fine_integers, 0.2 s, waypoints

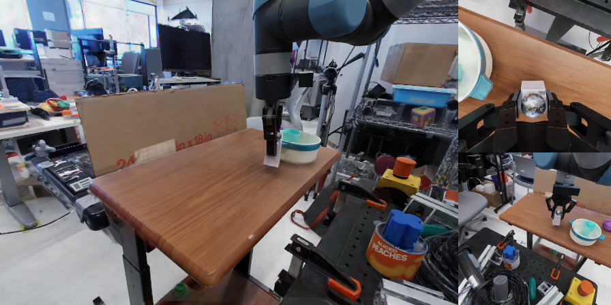R 578 -14 70, -11 -5 -99, -40 91 0, 30. Camera 337 432 251, 59 -71 -38, -75 -66 6
57825,-1408,6984,6226,-29538,352,2965

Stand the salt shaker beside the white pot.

57984,-1427,5622,6446,-29544,348,0
